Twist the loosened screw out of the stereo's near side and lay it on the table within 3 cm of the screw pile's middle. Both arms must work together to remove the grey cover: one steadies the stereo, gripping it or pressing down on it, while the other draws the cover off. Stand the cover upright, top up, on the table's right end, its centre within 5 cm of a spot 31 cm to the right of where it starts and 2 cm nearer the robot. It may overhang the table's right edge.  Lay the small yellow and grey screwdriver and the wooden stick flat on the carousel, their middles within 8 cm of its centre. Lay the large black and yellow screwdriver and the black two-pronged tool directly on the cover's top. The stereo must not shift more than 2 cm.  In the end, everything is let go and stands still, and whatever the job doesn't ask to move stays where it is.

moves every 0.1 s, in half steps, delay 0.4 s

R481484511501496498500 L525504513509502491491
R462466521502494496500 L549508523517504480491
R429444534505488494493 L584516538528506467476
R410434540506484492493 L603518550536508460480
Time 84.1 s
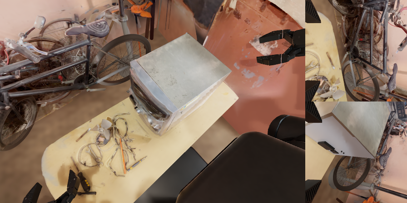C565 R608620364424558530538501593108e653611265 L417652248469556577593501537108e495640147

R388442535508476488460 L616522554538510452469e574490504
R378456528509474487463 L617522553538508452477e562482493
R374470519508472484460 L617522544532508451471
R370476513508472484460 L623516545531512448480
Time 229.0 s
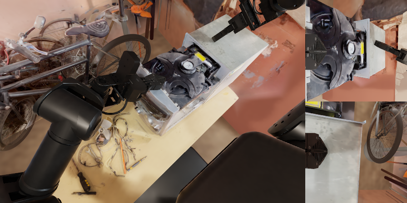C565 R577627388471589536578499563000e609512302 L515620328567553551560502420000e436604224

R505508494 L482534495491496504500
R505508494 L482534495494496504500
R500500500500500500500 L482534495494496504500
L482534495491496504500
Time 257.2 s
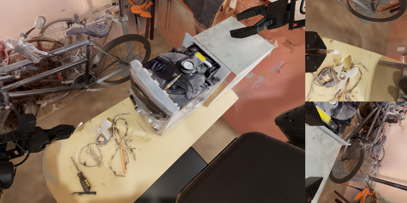C565 R584608385429561537546500589100e637522288 L414668294542578546574499433008e424596193

L595404539e499488524
L598404541501504503493
L596406540
L597408543
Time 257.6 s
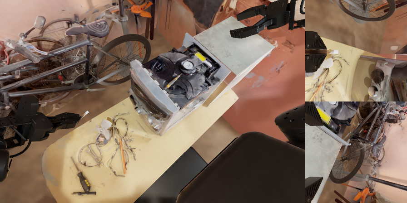C565 R584608385429561537546500589100e637522288 L429647300541579546575499433008e422587191

L595414542
L603424545501502503493
L605430549e528490595
L613444551499502502493e538496602
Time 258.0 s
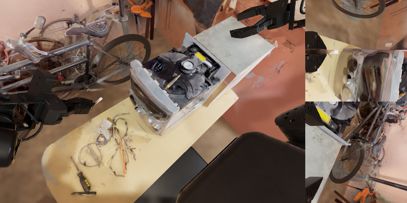C565 R584608385429561537546500589100e637522288 L449629308541579545574499433008e422583199

L619456553
L618470555
L614478558
L617490557500502500493
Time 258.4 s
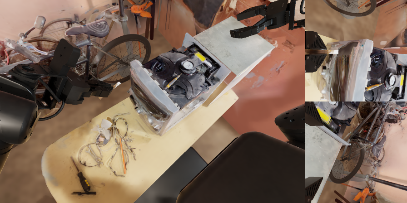C565 R584608385429561537546500589100e637522288 L470615318540580544574500433008e427580216

L620494556e578486585
L616504554e577486573
L603512554
L567546532
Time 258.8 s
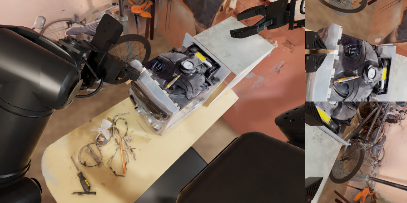C565 R584608385429561537546500589100e637522288 L494610330539581544574501433008e439579236

L531576514
L504580504e495528493
L505566498e489514490
L496546500
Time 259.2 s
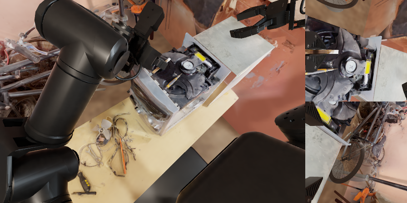C565 R584608385429561537546500589100e637522288 L516611341540580544573501432008e453579250

L499536497
L501518498
L498508499e498488499
L498506499e497488501
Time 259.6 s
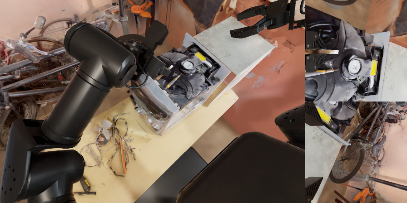C565 R584608385429561537546500589100e637522288 L519625342540580544573501432008e454585249

L494506499
L494506499
L494506499
L496506498
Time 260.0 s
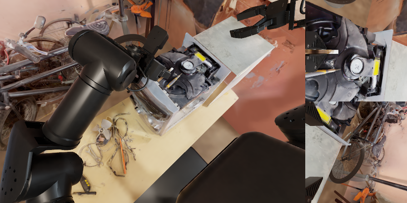C565 R584608385429561537546500589100e637522288 L519627342541580544573500432008e453586249

L496506498
L496504498
L496504498496500503517
L496504498496500503517
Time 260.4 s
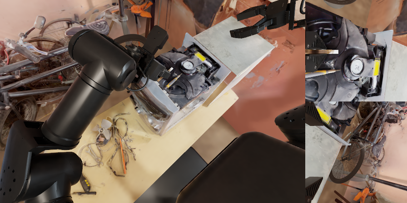C565 R584608385429561537546500589100e637522288 L519627342540580544573501432008e453585249

L498504499499500502514
L496504498500498500506
L496504500
L496504498
L496504498
L496504500
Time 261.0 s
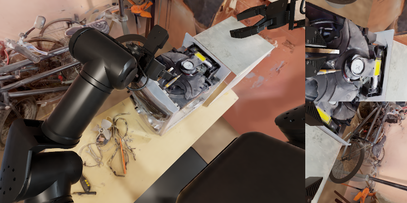C565 R584608385429561537546500589100e637522288 L519628342540581543573501432022e453584249

L496504500
L496504498
L488476492
L481446484
L470406471502496501500
L465386458503494499500e467440477
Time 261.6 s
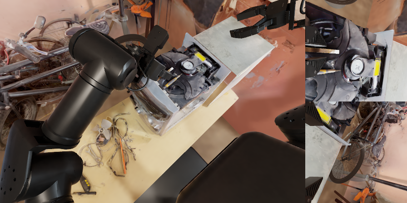C565 R584608385429561537546500589100e637522288 L519628342540581544573500432023e453584249

L445418432504480497514e448478456
L425460410504466502514
L418488384500460500520e403498390
L405492369500454500514e389480352
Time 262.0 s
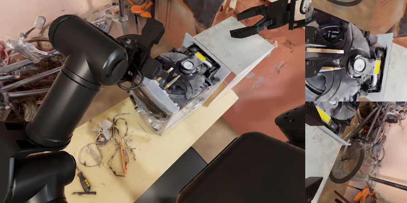C565 R584608385429561537546500589100e637522288 L514617336538582542575499434023e450580247

L393506358497450501517e395482328
L399524359496452503511e420496327
L421536381498462504511
L435540393497466501507
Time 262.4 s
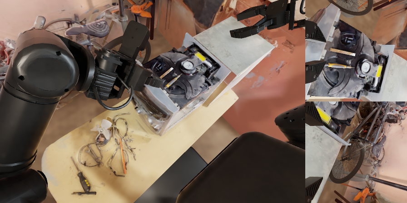C565 R584608385429561537546500589100e637522288 L503609321531581550586499448041e438577234

L433552399498466499505
L435558402498468499500
L437562403498468499500
L438566406498470499500
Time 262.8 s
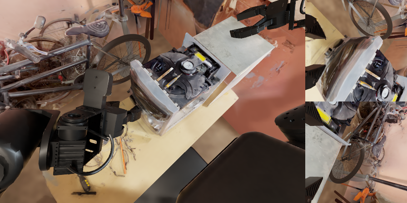C565 R584608385429561537546500589100e637522288 L482614294512582556598500479056e423577200

L440574407498470499500
L442576410498470499500
L448584413497470496500
L449590416497470496500
